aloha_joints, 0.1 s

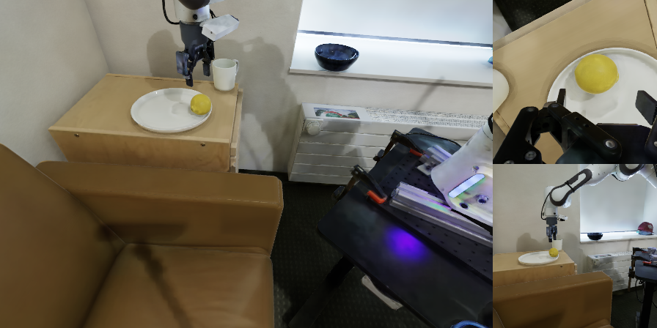R joints 24 51 -7 -74 6 124 -4, 702 249 315, 0 0 -100, -33 94 0, 85. Camera 90 630 662, 50 -51 -70, -67 -74 6
[0.426, 0.889, -0.117, -1.296, 0.108, 2.170, -0.078, 0.95]

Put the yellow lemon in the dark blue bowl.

[0.425, 0.911, -0.114, -1.292, 0.112, 2.190, -0.079, 0.96]
